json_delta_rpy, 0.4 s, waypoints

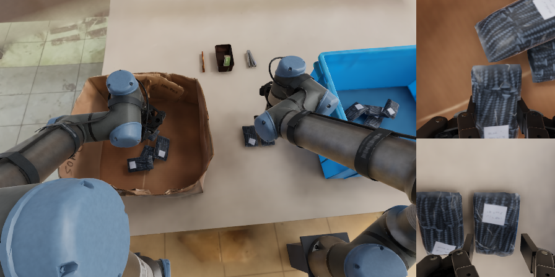R 461 -226 45, -21 -1 -98, 2 -100 1, 53. L 503 248 45, 1 2 -100, -84 54 0, 42. Camera 119 55 835, 39 -5 -92, -9 -100 2

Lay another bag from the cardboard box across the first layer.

{"right": {"position": {"x": 35.8, "y": -50.4, "z": 126.8}, "rotation": {"roll": -0.9, "pitch": -4.0, "yaw": -15.7}, "grip": 0.75}, "left": {"position": {"x": 0.7, "y": -0.1, "z": 8.6}, "rotation": {"roll": 0.0, "pitch": -0.1, "yaw": 0.0}, "grip": 0.02}}
